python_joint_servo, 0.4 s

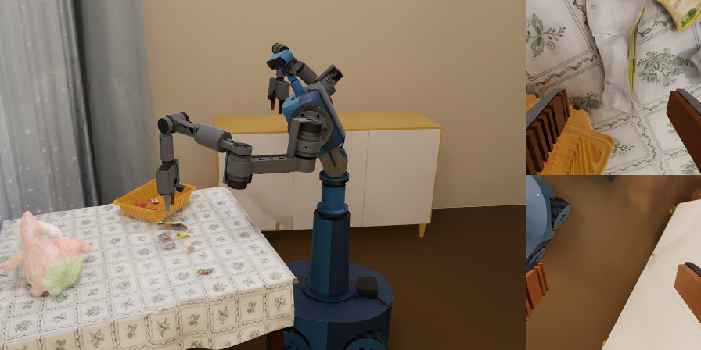R joints 74 -2 -113 107 125 -11, 306 -486 246, 11 1 -99, 60 -80 6, 68. L joints -37 54 -64 -94 97 150, 584 422 95, 1 0 -100, -3 100 0, 52. Base. Head 35 43. Camera 22 2032 818, 13 -93 -34, -99 -14 0
right.servo_j([1.286, -0.038, -1.971, 1.861, 2.190, -0.188])
right.gripper.move(0.068)
left.servo_j([-0.638, 0.941, -1.111, -1.632, 1.689, 2.625])
left.gripper.move(0.052)
base.move(0.000, 0.000, 0.000)
head.move(0.616, 0.742)

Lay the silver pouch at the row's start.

left.servo_j([-0.545, 0.932, -1.130, -1.592, 1.603, 2.621])
head.move(0.616, 0.741)
